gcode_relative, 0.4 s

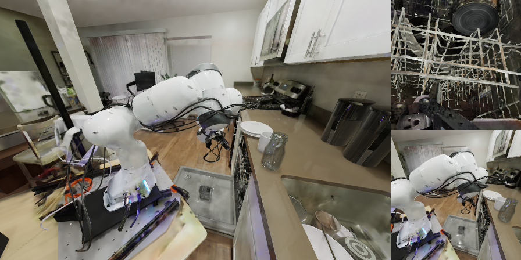R 642 -23 -136, 56 -41 -72, 59 81 0, 84. Camera -41 -497 405, 54 72 -45, 80 -60 0

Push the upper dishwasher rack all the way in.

G91 G1 X0.6 Y-0.1 Z0.1 A0.0 B0.0 C0.0 S83.7
